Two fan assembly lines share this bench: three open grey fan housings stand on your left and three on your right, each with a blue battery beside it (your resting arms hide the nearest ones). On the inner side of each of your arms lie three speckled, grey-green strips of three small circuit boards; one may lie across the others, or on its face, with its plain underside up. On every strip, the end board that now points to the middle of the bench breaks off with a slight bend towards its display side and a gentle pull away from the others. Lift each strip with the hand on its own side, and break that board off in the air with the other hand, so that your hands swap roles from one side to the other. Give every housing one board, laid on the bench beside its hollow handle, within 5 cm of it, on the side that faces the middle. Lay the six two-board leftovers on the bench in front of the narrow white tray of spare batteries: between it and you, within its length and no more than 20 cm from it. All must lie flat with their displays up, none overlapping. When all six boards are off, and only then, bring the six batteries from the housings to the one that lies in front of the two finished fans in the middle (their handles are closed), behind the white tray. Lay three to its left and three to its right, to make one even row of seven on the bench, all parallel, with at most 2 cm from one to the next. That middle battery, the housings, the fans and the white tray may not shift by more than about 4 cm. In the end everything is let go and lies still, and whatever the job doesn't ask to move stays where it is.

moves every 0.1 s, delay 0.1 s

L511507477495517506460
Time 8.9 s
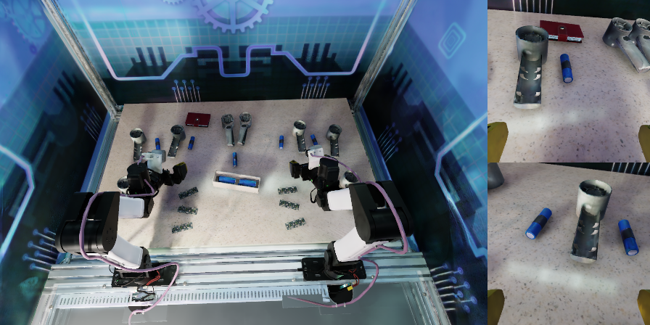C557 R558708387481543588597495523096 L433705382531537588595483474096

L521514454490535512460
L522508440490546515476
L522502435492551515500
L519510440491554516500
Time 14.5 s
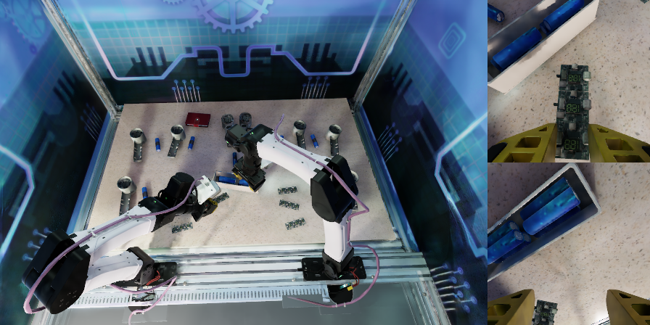C557 R499700355481598494567508426052 L480711339558573537555499417024

R496509480486510505500 L530493505506495494490
R500505485490506502500 L519484514508495492504
R500500490494504501500 L514478518508496491500
R501499492495502500500 L512478517508497491490
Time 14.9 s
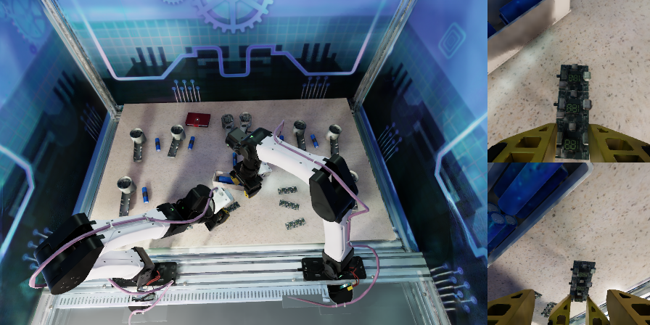C557 R497703351477596488562505422052 L484715337555574538557499418024

R503499492495502500500 L512480515507498492490
R503499492495502500500 L512480515507498492490
R504499492495501499500 L511482513506499493490
R505500493496501499500 L510484510505500494504
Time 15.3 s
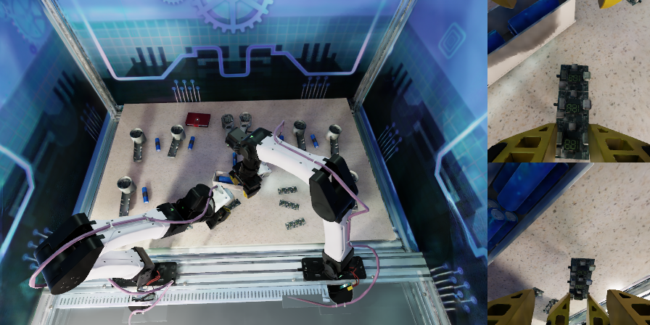C557 R497702351475596487561505421052 L485713338557572541559500419024

R505500494497500498500 L507488508504500496500
R505500496 L505490506503500497490
R504500497 L504493505
R503500499 L503494504
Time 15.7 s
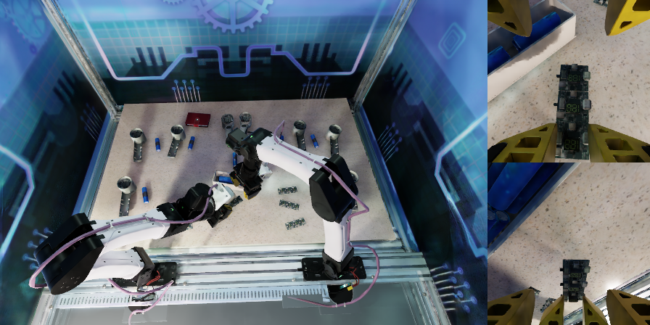C557 R497703350476596484561502421052 L486711340559568543559500419024

L502496503501500499504
hold
L499501500500500501490
L499502499
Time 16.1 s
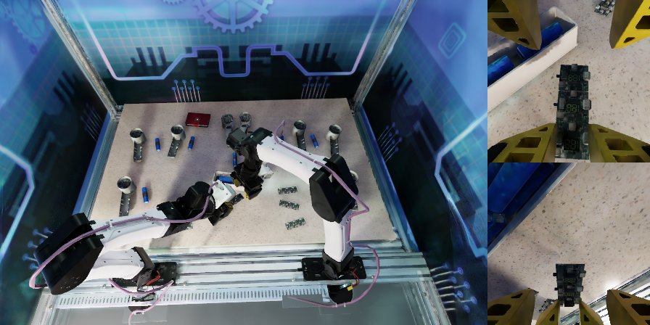C557 R498703349477596483560501420052 L487709341560567544559500419024

L499502499
L499502499499500501504
L499502499
L499502499499500501490
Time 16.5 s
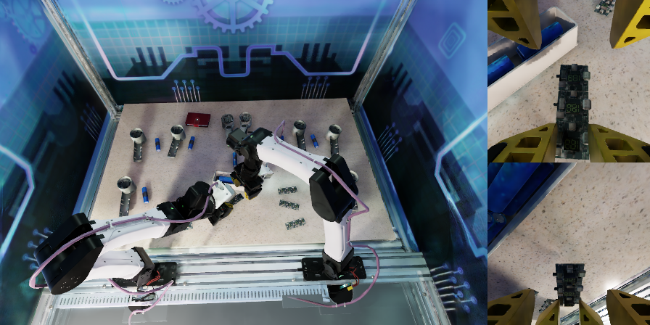C557 R498703349477596483560501420052 L487709341560567544559500419024

hold
L499501499500500501504
L499501499
R496505502502501501500 L499502499499500501490
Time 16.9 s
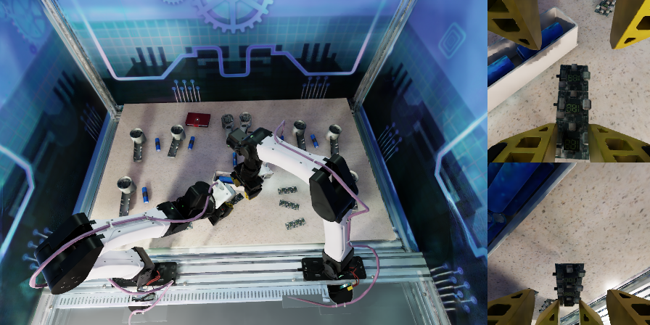C557 R498703349477596483560501420052 L487709341560567544559500420024

R492510504503503502500 L499502498
R490516503503503502500 L499502498499501501504
R487519504503504503500 L499502498
R488517503503503502500 L499501498499500500490
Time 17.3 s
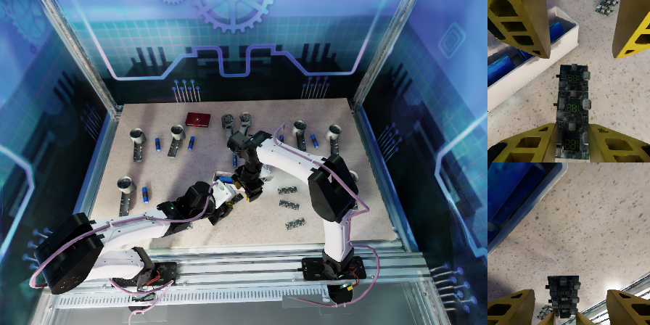C557 R499706349477596483559500419052 L487709341559567544559500420024

R489516500502502502500
R490510501502501501493 L500500499500500500504
R492506502502501501493
R492503503502501501489 L500500499500500500490
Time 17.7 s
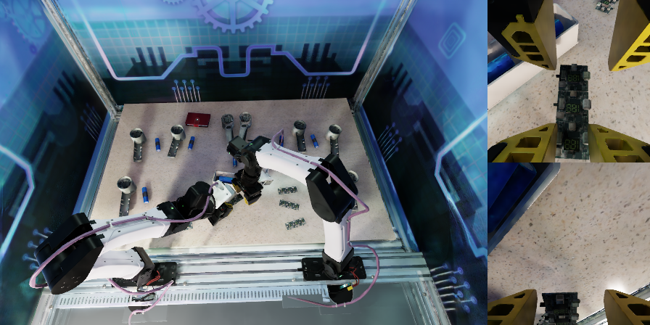C557 R498710348477596483558500419047 L487710341559568544559500420024

R493503503502501501492
R493503503502500501490 L500500499500500500504
R493503503502500501493
R494502502501500501490 L500500500500500500490
